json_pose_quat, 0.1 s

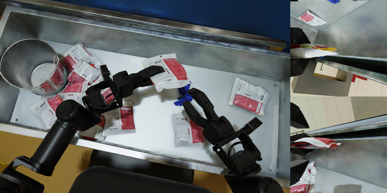R 357 -108 300, 69 67 -26, -34 -1 -94, 70. L 434 -1 271, 54 -81 -21, 35 -1 94, 22. Camera 159 3 991, 24 5 -97, 19 -98 0
{"right": {"position": [0.357, -0.108, 0.300], "rotation": [0.585, -0.689, 0.393, -0.169], "gripper": 0.070}, "left": {"position": [0.434, -0.001, 0.271], "rotation": [0.623, 0.703, 0.330, 0.094], "gripper": 0.022}}

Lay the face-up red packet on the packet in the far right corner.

{"right": {"position": [0.366, -0.100, 0.296], "rotation": [0.586, -0.688, 0.393, -0.169], "gripper": 0.069}, "left": {"rotation": [0.623, 0.703, 0.330, 0.093], "gripper": 0.000}}
